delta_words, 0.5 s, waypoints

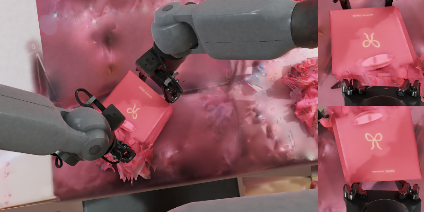R -12 1063 296, -14 98 -15, -72 1 70, 80. L -98 1059 173, 15 98 15, 71 0 -71, 81. Camera 1076, 0 97 24, 100 0 0

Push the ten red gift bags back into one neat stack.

R right 54 up 6 near 9 cw 20 open 1 L left 48 up 1 away 12 tipnear 1 cw 19 tipleft 1 open 1
